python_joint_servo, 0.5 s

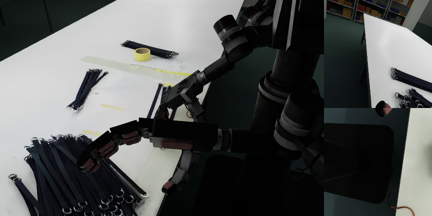R joints 123 -117 -146 -61 -25 73 57, 287 78 80, 9 77 -63, 36 -62 -70, 104, tips -35 86 166, 34 195 215, 30 218 187, 29 242 161. L joints 95 61 138 119 76 -68 147, 282 479 209, 57 -2 -82, -53 -77 -35, 122, tips -34 -91 164, 69 -223 214, 65 -250 188, 62 -267 155. Camera 134 862 704, 26 -78 -57, -95 -32 0
right.servo_j([2.155, -2.046, -2.548, -1.067, -0.438, 1.270, 1.001])
right.gripper.move(0.104)
right.move_thumb(-0.035, 0.086, 0.166)
right.move_index(0.034, 0.195, 0.215)
right.move_middle(0.030, 0.218, 0.187)
right.move_ring(0.029, 0.242, 0.161)
left.servo_j([1.651, 1.070, 2.411, 2.083, 1.335, -1.192, 2.569])
left.gripper.move(0.122)
left.move_thumb(-0.034, -0.091, 0.164)
left.move_index(0.069, -0.223, 0.214)
left.move_middle(0.065, -0.250, 0.188)
left.move_ring(0.062, -0.267, 0.155)

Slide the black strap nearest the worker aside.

right.servo_j([2.123, -1.963, -2.548, -1.191, -0.409, 1.287, 0.946])
right.move_thumb(-0.036, 0.085, 0.166)
right.move_index(0.033, 0.195, 0.215)
right.move_middle(0.030, 0.218, 0.188)
left.move_ring(0.061, -0.267, 0.155)
